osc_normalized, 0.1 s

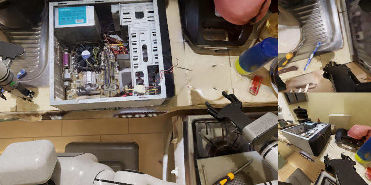R 232 -509 151, 71 41 -57, 49 -87 -3, 62. L 279 154 36, -19 5 -98, -27 -96 0, 15. Camera 128 -248 928, 17 -1 -98, -3 -100 1

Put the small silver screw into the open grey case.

[0.000, 0.000, 0.000, 0.000, 0.000, 0.000, -1.00, 0.000, -0.004, -0.016, -0.002, -0.004, 0.000, 0.54]
